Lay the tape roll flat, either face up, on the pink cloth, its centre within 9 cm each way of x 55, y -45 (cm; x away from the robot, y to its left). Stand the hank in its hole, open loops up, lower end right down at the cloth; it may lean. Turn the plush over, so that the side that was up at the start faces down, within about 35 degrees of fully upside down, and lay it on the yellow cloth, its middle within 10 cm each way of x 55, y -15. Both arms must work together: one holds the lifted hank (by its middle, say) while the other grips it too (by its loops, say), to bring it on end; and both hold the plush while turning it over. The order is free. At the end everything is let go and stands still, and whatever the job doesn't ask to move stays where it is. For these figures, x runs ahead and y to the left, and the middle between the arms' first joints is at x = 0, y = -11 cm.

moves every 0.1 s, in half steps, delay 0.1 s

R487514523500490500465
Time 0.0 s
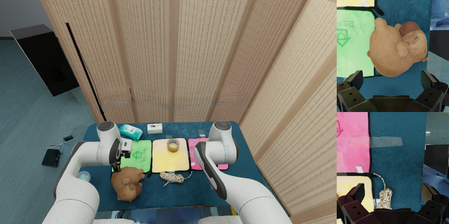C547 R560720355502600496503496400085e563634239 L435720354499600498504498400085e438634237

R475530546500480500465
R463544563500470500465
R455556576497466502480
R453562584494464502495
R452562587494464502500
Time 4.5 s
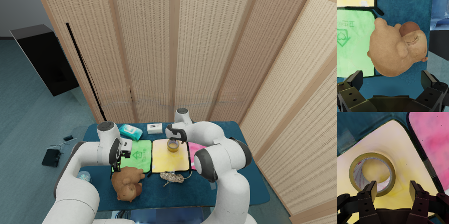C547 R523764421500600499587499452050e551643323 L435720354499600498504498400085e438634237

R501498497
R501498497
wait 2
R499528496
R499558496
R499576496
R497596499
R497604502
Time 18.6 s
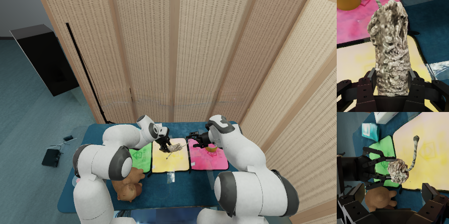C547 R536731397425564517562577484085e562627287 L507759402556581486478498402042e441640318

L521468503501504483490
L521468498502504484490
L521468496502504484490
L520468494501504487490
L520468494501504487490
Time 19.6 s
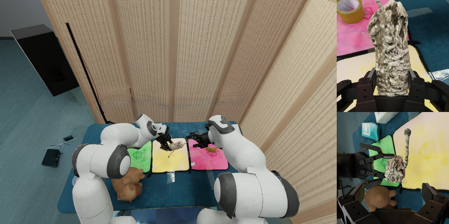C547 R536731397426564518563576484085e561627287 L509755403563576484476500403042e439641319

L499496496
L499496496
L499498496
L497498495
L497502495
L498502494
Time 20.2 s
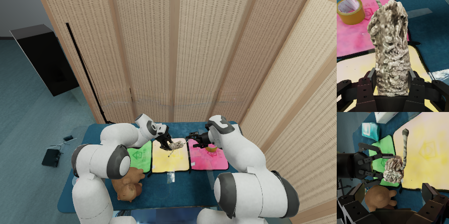C547 R536731397426564518563576484085e561627287 L509754403563576485476500403042e439641319

L498504494
L498504497
hold
hold
hold
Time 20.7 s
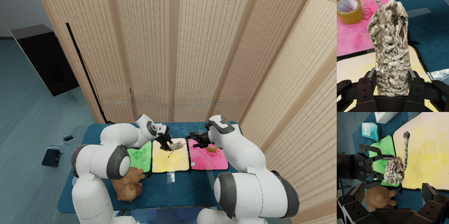C547 R536731397426564518563576484085e561627287 L509754403563576484476500403042e439641318

hold
R478520507
R456540513
R445550515
R437562518
R437564521
R442562522
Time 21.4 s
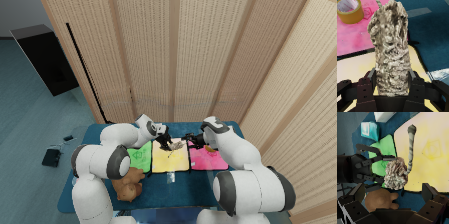C547 R528736398426564518562577482085e561628290 L509754403563576484476500403042e439641318

R443560523
R461542521
R477524520
R492510520504498499460
R499502520504498499460
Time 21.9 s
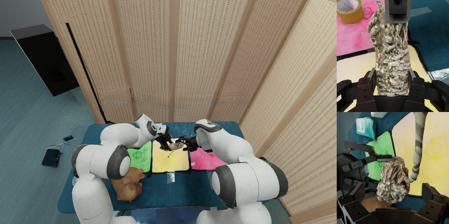C547 R520744398426565517562576482085e562629296 L509754403563576485476500403042e439641318

R498500518504498499460
R499502517504498499460
R497504514504498499460
R498504511503498501460
R496502508501498502464 L504500495
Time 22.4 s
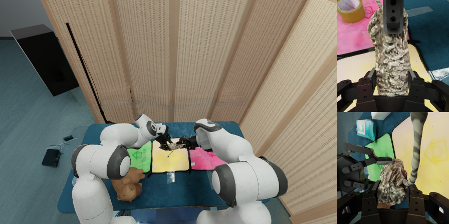C547 R521744400426565518563576483035e562629297 L508754404563577486477501403042e439641318

R494498506501500502466 L507500493
R496498505500500500466 L508500490
R497498502500500500466 L508500490
R497498502 L508500490
R497498502 L508500490
R497498502 L508500490
R497498502 L508500490
R501488504496500483490 L518496491493502483490
R503480505492500470490 L527492489491502468490
R504472507488500453490 L535488491487504451490
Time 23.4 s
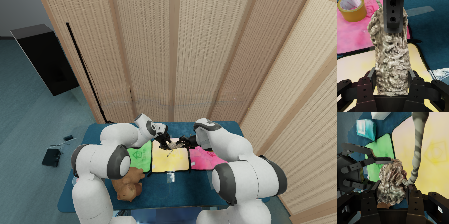C547 R521745401427566517564575484034e562629298 L508755404564576486479500402042e438641319

R504466507487504444490 L539484491485506442490
R506462508489506440490 L544480494488510438490
R509462511490508439490 L547476498490510435490
R511466512493506440490 L550476500490510435490
R512470514493506440490 L549476501492508433490
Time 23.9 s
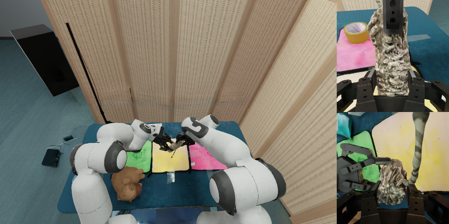C547 R521740401452587507585548480034e559628293 L513753403583552482480497402042e433646325

R509474513493504442490 L547476502492508433490
R507476514493504442490 L544474502490506432490
R506478516492504445490 L543474503490506432490
R503484519492502445490 L538476506492504433490
R502492521495502460490 L527482511495502450540
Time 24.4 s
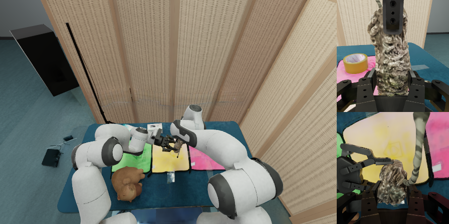C547 R522734401487599501596513476034e557628293 L520751401596518477478497403042e426657334

R499500520499500477490 L516488513498502465540
R499504520501500490490 L509492513503502479540
R504502514503502493490 L504494514506500487534
R517500508503504491490 L494500521506496494523
R526500502502504489490 L483508528505494497511
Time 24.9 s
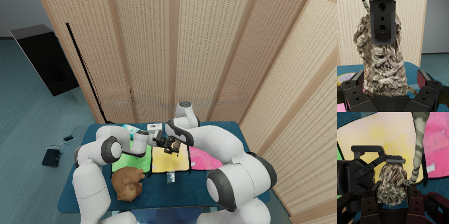C547 R519734404496600498597504478034e557630298 L525747399596501474474497404079e423664339

R524498496503504491490 L478512529505494497500
R518498495501504494490 L482514524503494498500
R514498493 L490512514
R512498492 L501510504
R509498492 L506504498
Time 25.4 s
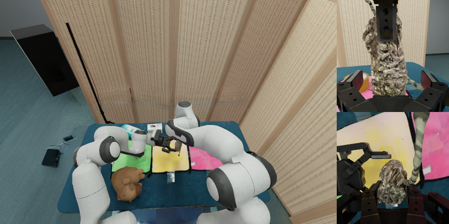C547 R521734405499600499597501476034e557630298 L522749403597499477477500403085e421666340

R506498491 L507500496
R505498489 L504500495
R503496491 L472490502
R503496493 L442480507
R501496494 L416468515
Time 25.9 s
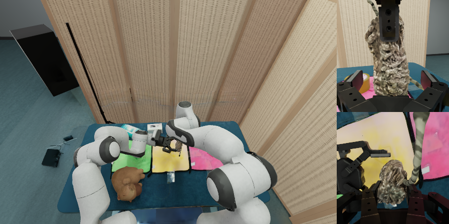C547 R522735404500600499597500476034e557630298 L522749404597499477477500403085e420667340

R501496497 L422468509
R524500508500496500490 L415466499497504507500
R550504517500494500490 L413468488497504509500
R572508524500490500490 L407466483496506512500
R563508523500490500490 L425472481496504512500
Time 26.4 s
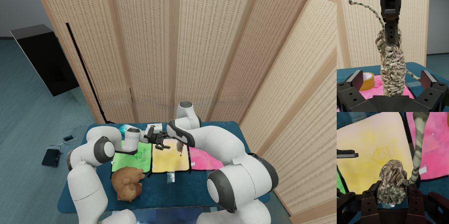C547 R526734404501600500597499475035e557629297 L508745407598499478478502402085e415665338

R565508526500488500490 L421476468497504514500
R565510529498488501490 L420482455498504518500
R572512532499486503490 L411486442499504520500
R556512530499488503490 L426486446498504518500
R559514535499486503490 L421484442498502518500
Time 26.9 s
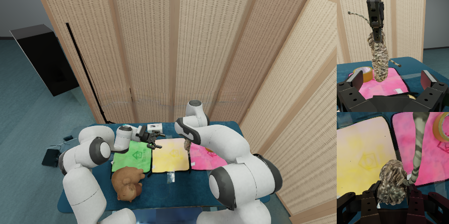C547 R539734407501600500598498479035e559629297 L494743406597505477477503403085e412660333

R562514538499486503490 L418486439499502520500
R568516544499484503490 L409486433500502522500
R555518543499486503490 L427486441498502518500
R556520547499486503490 L423484439499502517500
R559522552501486504490 L420486438501502519500
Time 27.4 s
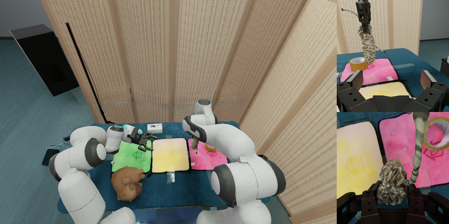C547 R552734410502600500599498483035e562630298 L480742400596514476476501403085e410653326

R568522555499484506490 L412486434502502521500
R556522552499486506490 L428486442501502516500
R562522553499488503490 L424482440504502517500
R562524553499486503490 L423484439504502517500
R570524554499486503490 L415484434503502519500
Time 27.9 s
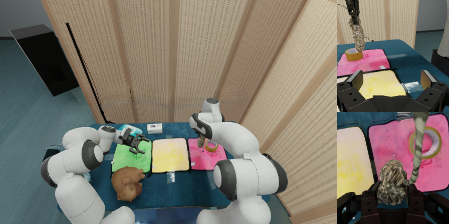C547 R564735414502600500599498488035e565631301 L467742394594523475475501403085e410648320

R555522550498486504490 L431484443503500515500
R561522551498486504490 L427482441503500515500
R565524550498486504490 L424482437503500515500
R573524552498486504490 L415482434502502518500
R562522545498488504490 L432482442503500515500
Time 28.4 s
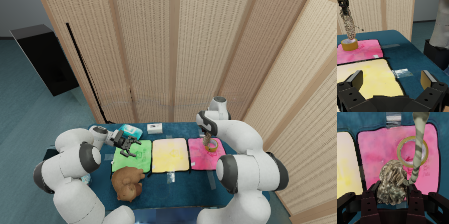C547 R575736418502600501600498493035e568632305 L453742388591532475474501404085e410644314

R564524546497486502490 L431480443503500515500
R567524547497486502490 L428480440504500517500
R574524549497484502490 L418480435504502517500
R562522545497486502490 L435478442502500513500
R542522537497490502490 L432478442502500513500
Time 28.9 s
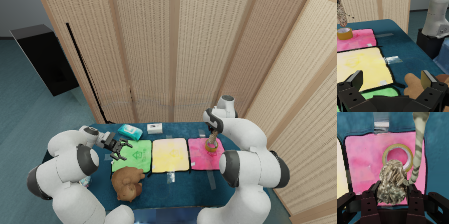C547 R588737423502600501600498498035e572634309 L439741382588541475473500404085e411640309

R520522530497492502490 L429480441503500515500
R504520524497492502490 L422480437504502517500
R502518521497492502490 L439478445503500512500
R501516519497492502490 L435480442503500512500
R501516519497492502490 L432484442504500514500
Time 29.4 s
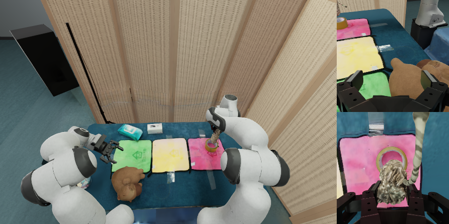C547 R591737424501600501600499499035e574636312 L425741376584549476472500404085e411638305

R501516519497494502490 L423488436504500517500
R501514516 L442486445503500512500
R502510511 L443500447503500512500
R503504505 L443514447503500512500
L436528444503500515500
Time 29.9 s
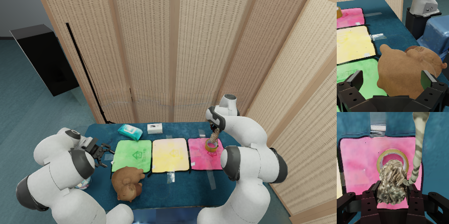C547 R591740427500600499600500502035e575638315 L412742369579556476471500404085e410637302

R501494494 L453524455503498512500
R498492494 L468540463503498508500
R498494494 L483560471
R500494493 L489576476
R500494493 L493568478
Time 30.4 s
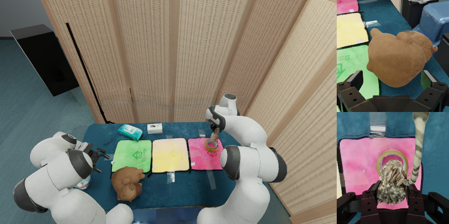C547 R591740428500600499600500502035e575638316 L403750365576561477471500404085e409637302

R500494493 L495564482
R500494493 L497554485
R500496493 L497546488
R498500494 L497538488
R498502494 L497532488
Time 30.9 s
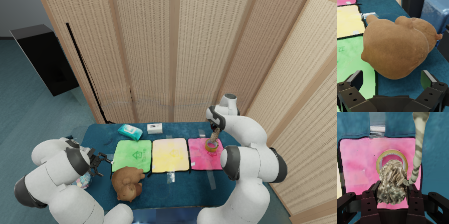C547 R592739428500600499600500502035e575638315 L403762364576561478471500404085e404641305

R498504494 L497526488
R498504497 L497522488
L497520488
L497518488
L497518488
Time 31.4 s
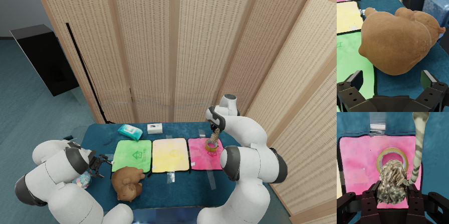C547 R591740426501600499600500502035e575638315 L403767364576561478472501404085e402644307

L497514488
L497508488
L497504488
L497500488
L495500489
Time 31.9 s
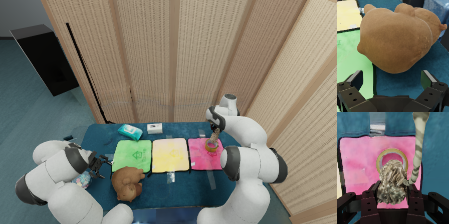C547 R591739427501600499600499502035e575638315 L403769364576560478472501404085e401645308

L498500489
L500498493
L503496493
L504494495
L504494495
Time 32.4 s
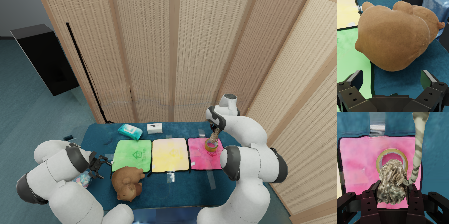C547 R591740427501600499600499502035e575638315 L402770363576561477471500404085e401645309

L502494496
L502494496
L501494497
L501494497
L500494500
L500496500
hold
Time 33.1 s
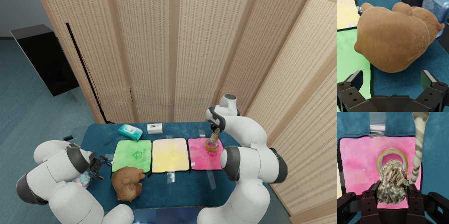C547 R591740427501600499600499502035e575638314 L403769362576561477471500404085e402644308

hold
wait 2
R498514482513500501490
R497528463527500501490
R496546447537500502490
R495556431540500502490
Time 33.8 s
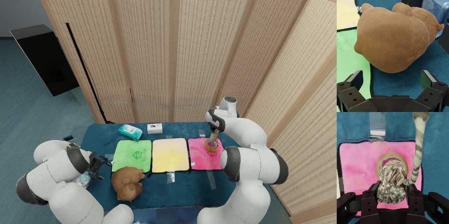C547 R591742427501600508600499501035e574637313 L403769362576561477471500404085e402644308

R497560427542498501490
R497562435542496501490
R498562446540496499490
R498560458538496499490
R498546472528496498490
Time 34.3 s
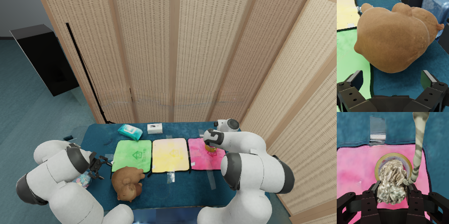C547 R590755418500594535600501499035e572633305 L403769362576561477471500404085e402644308

R498536487519494499490
R498524501510494501490
R498518511506494501490
R497516514501494502540
R497514514501496502540
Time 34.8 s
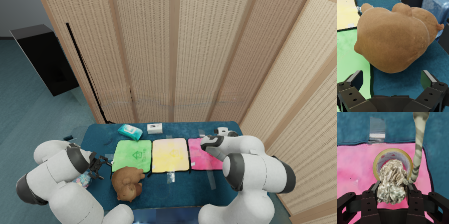C547 R591759414501589545600499499035e574633305 L403769362576561477471500404085e402644308

R496512515501496502540
R496512515501496502540
R494512513501496502531
R494512513501496502519
R497508514501496502507
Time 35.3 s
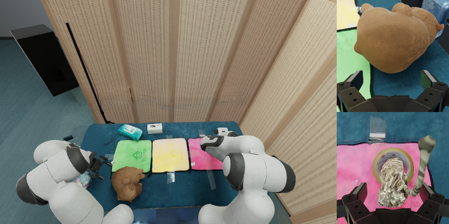C547 R590760414501589545600499500082e574633306 L403769362576561477471500404085e402644308

R501504512
R504500509
R505498504
hold
R498498497
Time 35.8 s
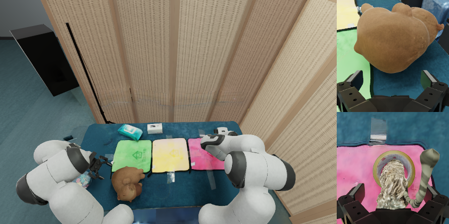C547 R591761416499589546600500501085e576634308 L403769362576561477471500404085e402644308

R497498495
R498498497
R499456474
R502414453
R483394427492506506500
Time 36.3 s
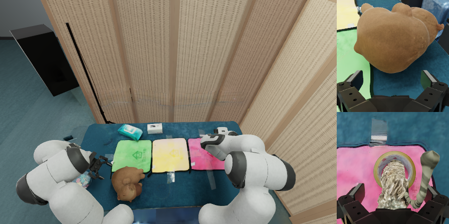C547 R590760416498589546600501501085e574634306 L403769362576561477471500404085e402644308

R465384401487512509500
R442418392479518512500
R427456395475524517500
R436488411477526516500
R433510422476528518500
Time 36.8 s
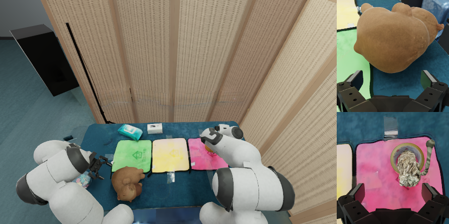C547 R582746405492592539599511495085e561628290 L403769362576561477471500404085e402644308

R431520429476530521500
R437518439479526519500
R434516438477528520500
R429512434477528520500
R437508439478526517500
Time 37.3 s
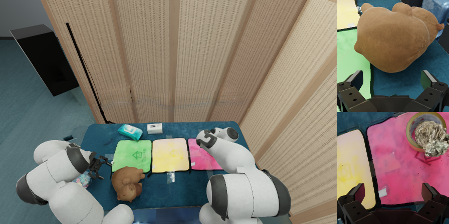C547 R569750396483594528595523479085e556627286 L402769362576561477471500404085e402644308

R435508435478528517500
R431508433476530518500
R441508436478528517500
R437508434478528517500
R434510434476530518500
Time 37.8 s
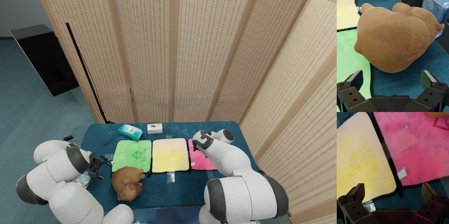C547 R555754388472594518587533463085e554627284 L402769362576561477471500404085e402644308

R442508438478526517500
R438510436478526517500
R434510434476528518500
R442508438477526516500
R438510436475528517500
